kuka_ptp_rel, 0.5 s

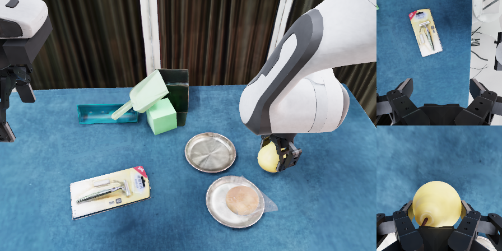R joints 4 14 -3 -147 1 161 25, 445 -245 45, 0 -1 -100, -94 -34 0, 66. L joints 0 -41 1 -154 1 111 46, 321 254 312, -2 1 -100, -100 2 2, 85. Camera -48 2 669, 70 -4 -72, -4 -100 2

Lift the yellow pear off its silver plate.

R: PTP_REL {A1 0.80, A2 0.04, A3 -0.64, A4 -0.01, A5 0.55, A6 0.03, A7 -0.43}
R: GRIP(25.9)
